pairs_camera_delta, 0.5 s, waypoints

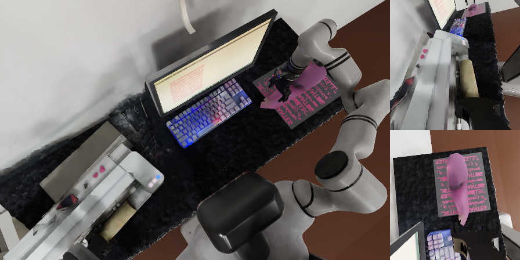R 313 -146 907, -1 30 95, 45 85 -27, 63. L -294 341 792, 17 -28 95, 72 69 8, 52. Camera 934, 0 -30 -95

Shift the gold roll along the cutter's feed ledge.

R: position x=+0 y=+0 z=+0 rotation rx=+0.0 ry=+0.0 rz=-0.1 grip=+1 | L: position x=+2 y=+4 z=-5 rotation rx=+0.1 ry=+0.0 rz=+0.0 grip=+8
